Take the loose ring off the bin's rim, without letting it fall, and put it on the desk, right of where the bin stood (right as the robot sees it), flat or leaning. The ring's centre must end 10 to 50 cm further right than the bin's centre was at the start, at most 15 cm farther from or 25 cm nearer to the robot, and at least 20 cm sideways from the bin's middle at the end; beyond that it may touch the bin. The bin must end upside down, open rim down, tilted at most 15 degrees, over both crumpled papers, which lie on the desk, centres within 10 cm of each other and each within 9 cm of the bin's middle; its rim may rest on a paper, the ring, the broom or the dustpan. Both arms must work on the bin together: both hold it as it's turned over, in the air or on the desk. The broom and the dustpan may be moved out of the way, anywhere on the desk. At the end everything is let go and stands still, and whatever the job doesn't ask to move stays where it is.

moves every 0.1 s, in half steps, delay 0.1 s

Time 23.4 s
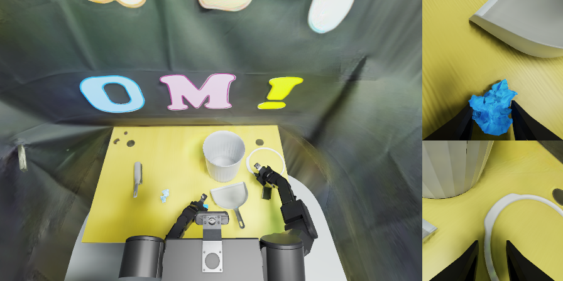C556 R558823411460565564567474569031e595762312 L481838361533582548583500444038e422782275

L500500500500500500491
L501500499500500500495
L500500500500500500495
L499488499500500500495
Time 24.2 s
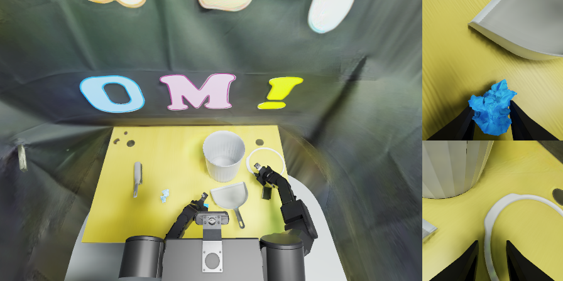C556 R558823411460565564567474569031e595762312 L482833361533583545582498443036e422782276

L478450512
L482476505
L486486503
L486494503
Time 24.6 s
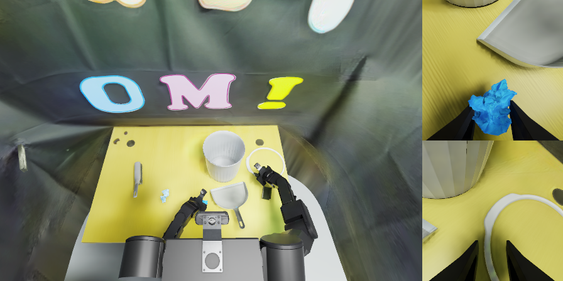C556 R558823411460565564568474569031e595762312 L481825362534582547582499443036e420782275

L485496502
L485496502
L485496502
L489498500
hold
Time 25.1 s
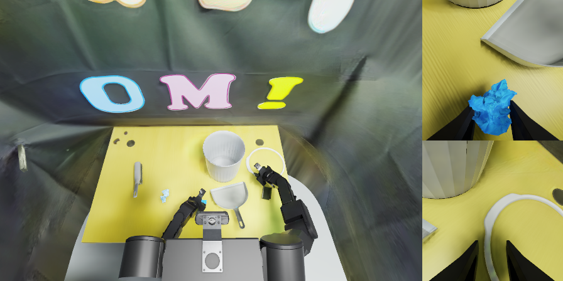C556 R558823411460565564568474569031e595762312 L479825363533582547582500443036e419781275

hold
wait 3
L488500508
L475500515500496500500
L450500527501492501500
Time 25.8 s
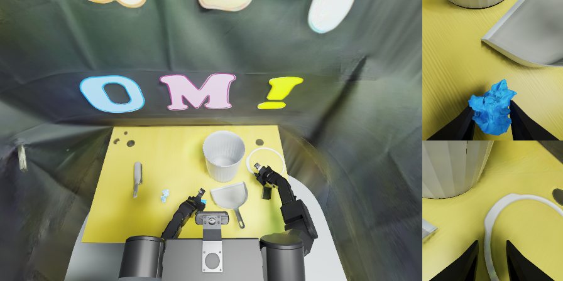C556 R558823411460565564568474569031e595762312 L478824363533581547582499443036e418781275

L438500538501490501500
L438500541503490503500
L437502542501490501500
L439504539500490500500
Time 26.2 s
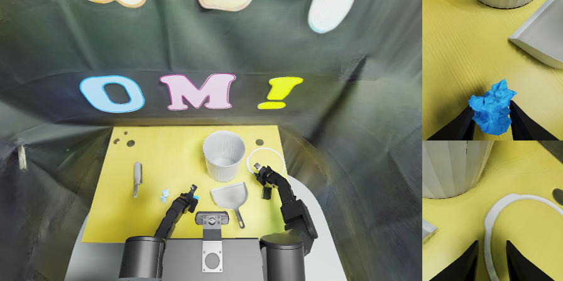C556 R558823411460565564568474569031e595762312 L468824369531581550586499449036e414780277

L427504544500490503500
L449502532500492503500
L449512532500492503500
L449520535500492500500
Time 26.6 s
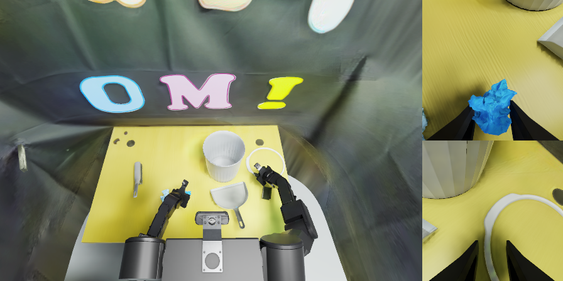C556 R558823411460565564568474569031e595762312 L457823375528581552588500453036e409778280

L441522535499492501500
L443536532499492501500
L454556526
L472548512496496502500
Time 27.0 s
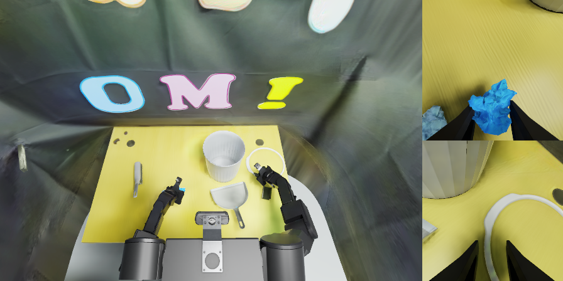C556 R558823411460565564568474569031e595762312 L448827381527579555590500457036e407776283

L478544507494496503500
L488544508
L490540505
L497528500
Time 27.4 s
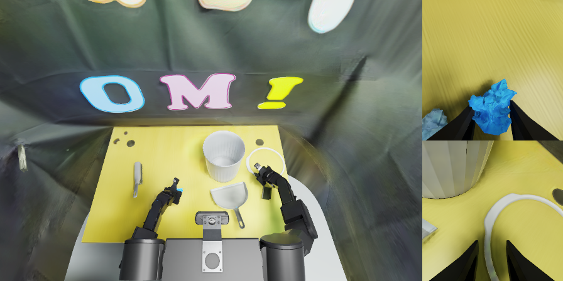C556 R558823411460565564568474569031e595762312 L444835383526580555591499459036e407776285

L506514500499502501526
L509510502499502501526
L509506502499502501518
L507506504
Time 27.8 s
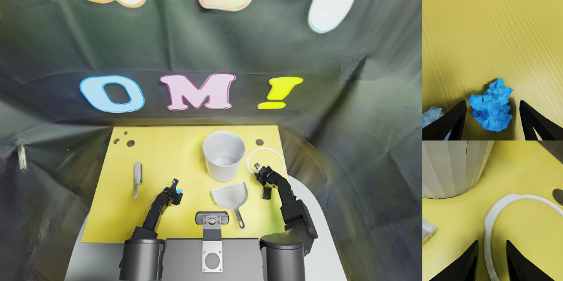C556 R558823411460565564568474569031e595762312 L443837383525580554591499459060e407776286

L507504504
L509506502
L506504503
L504490498
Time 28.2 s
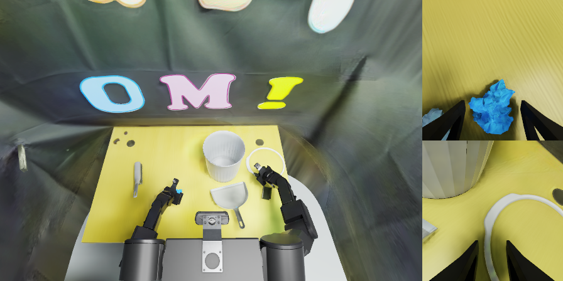C556 R558823411460565564568474569031e595762312 L443837383525581554591499459062e407776287

L503476494
L501444493
L498424487
L489434485
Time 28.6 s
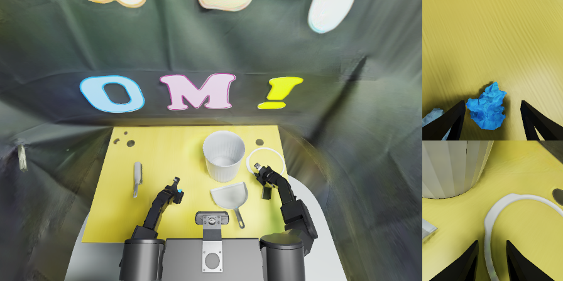C556 R558823411460565564568474569031e595762312 L445831383525582552591499458062e406775286

L485454484
L491478486
L494492489
L492502488
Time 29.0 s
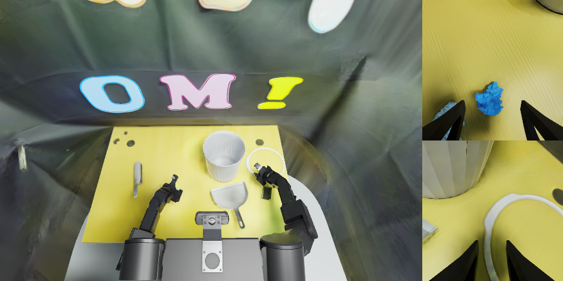C556 R558823411460565564568474569031e595762312 L444823382525580554590500457062e404775284

L492502488
L491502489
L491502489
L493502490
L497500494
